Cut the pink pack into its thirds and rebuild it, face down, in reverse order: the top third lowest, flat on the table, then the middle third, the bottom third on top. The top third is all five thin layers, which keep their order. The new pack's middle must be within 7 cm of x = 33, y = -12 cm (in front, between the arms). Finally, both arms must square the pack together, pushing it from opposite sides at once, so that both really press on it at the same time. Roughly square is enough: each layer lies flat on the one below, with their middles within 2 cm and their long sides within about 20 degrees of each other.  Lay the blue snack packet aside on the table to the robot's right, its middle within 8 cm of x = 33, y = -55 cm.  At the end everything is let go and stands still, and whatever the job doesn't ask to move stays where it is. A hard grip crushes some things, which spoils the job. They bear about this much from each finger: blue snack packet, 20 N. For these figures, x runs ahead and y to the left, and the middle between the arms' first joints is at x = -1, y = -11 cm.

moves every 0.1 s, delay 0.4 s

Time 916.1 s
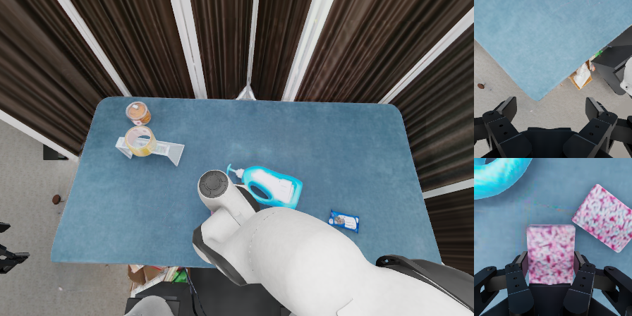C569 R489710281502600500502500400054e534560221 L371641254501600501571500430085e440558157

R495502503
R496502503
R496502503
R496502503
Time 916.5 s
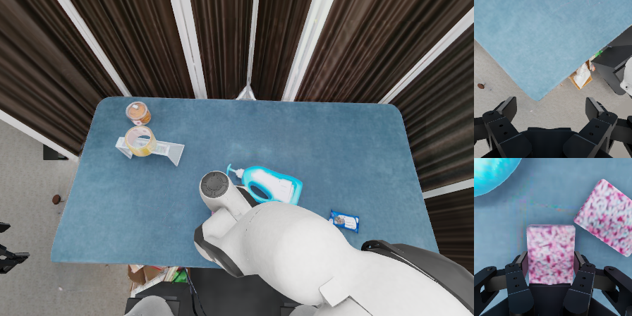C569 R489714281501600499501499400054e532563224 L371641254501600501571500430085e440558157

R497502502
R498502501
R499502500
R499501500
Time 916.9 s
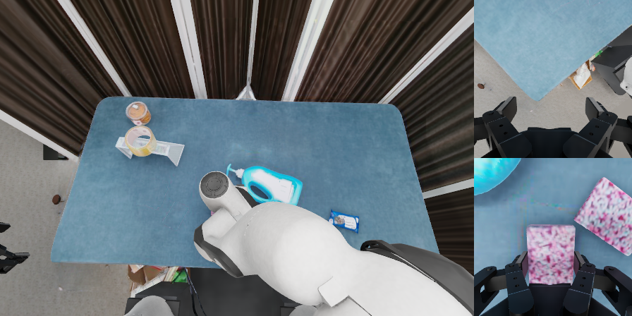C569 R488714281501600500501500400054e532563224 L371641254501600501571500430085e440558157

hold
hold
hold
R499499500499501500531
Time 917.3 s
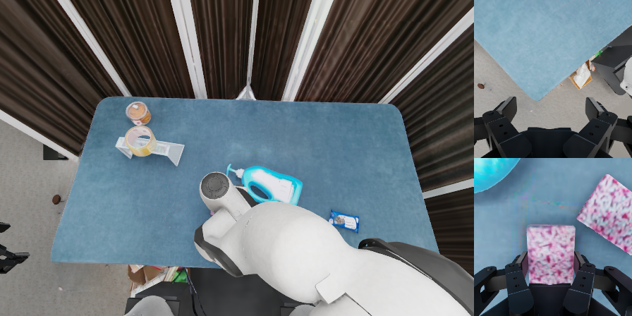C569 R488715281500600501501501400054e531563225 L371641254501600501571500430085e440558157

R500500500499501500531
R500501499499500500531
R500501499499500500523
R501492498499500500511
R501483498
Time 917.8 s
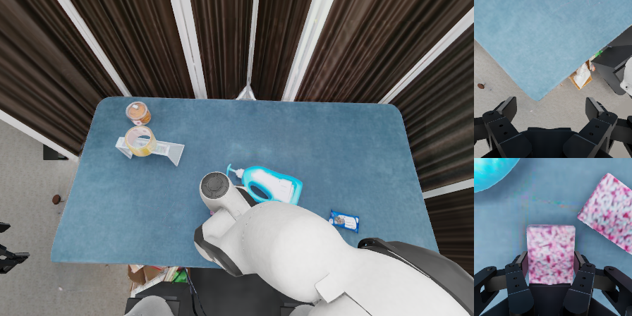C569 R488715282500600501500501400058e531564225 L371641254501600501571500430085e440558157

R507474490499485500500
R513465480500470499500
R522466468500457499500
R532471459500450500500
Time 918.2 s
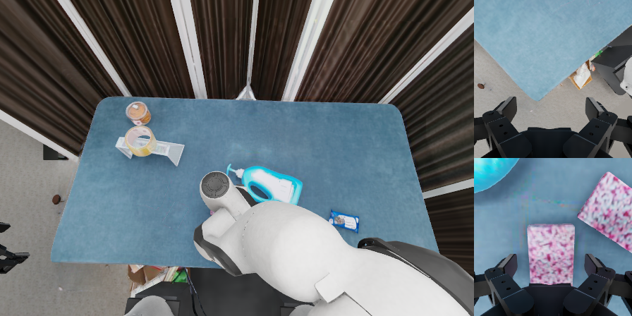C569 R487715282499600501499501400085e532563225 L371641254501600501571500430085e440558157

R540479452500447499500
R544486450500445499500
R541495453501450500500
R538502456502455500500
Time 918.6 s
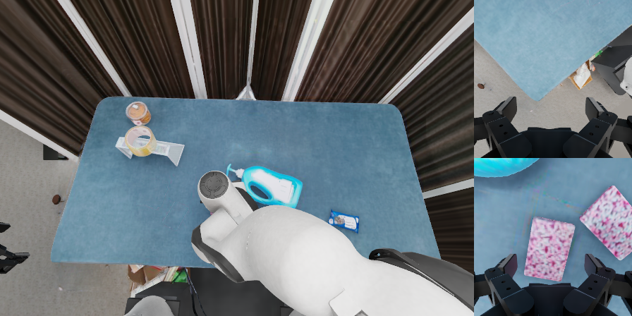C569 R487710279499600500527501404085e534561221 L371641254501600501571500430085e440558157

R529509468502470500500
R521514479502482500500
R514512489502490499500
R510510496501494499500
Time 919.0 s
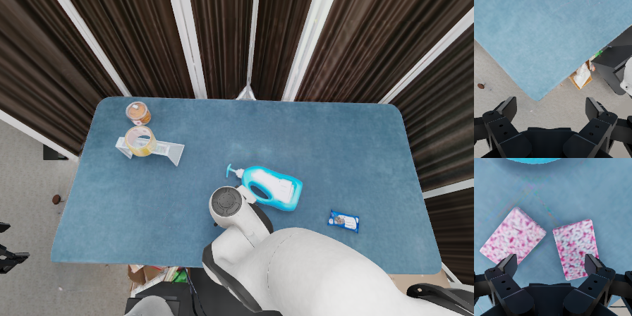C569 R496708268499600499571500430085e539556214 L371641254501600501571500430085e440558157

R508510498501496499500
R505510498
R504508497
R502506497
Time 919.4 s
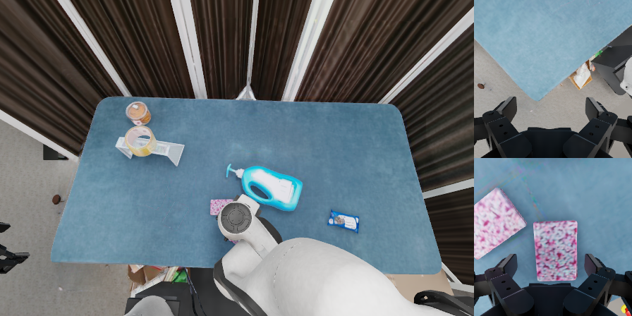C569 R500711262499600500583501444085e540555213 L371641254501600501571500430085e440558157

R502504497
R502503498
R502502498
R502502498
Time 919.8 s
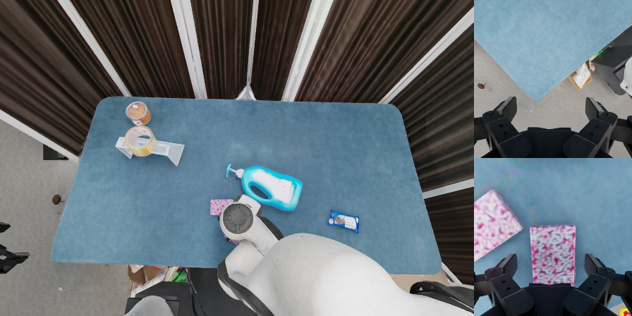C569 R501713262499600500584501445085e539556215 L371641254501600501571500430085e440558157

R502502498
R502502498
R502502498
R502501499
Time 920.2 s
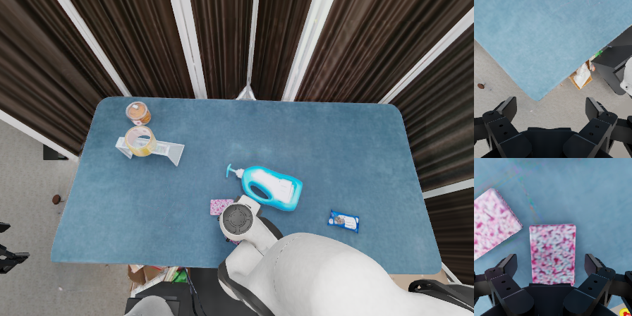C569 R501713262499600500584501446085e539556215 L371641254501600501571500430085e440558157

hold
hold
hold
hold
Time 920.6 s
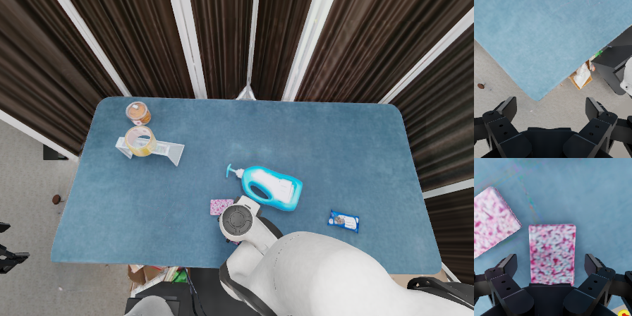C569 R501714261500600500585500447085e539557216 L371641254501600501571500430085e440558157

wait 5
R501498500500500500460
R501498500500500500460
R501498500500500500460
R500498500500500500465
R500498499500500500480
